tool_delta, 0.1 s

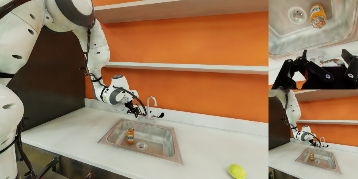R 0 317 727, 28 86 42, -82 -2 58, 88. Camera 423, 1 15 99, 100 -5 0

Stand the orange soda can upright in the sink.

R505497472499502496501
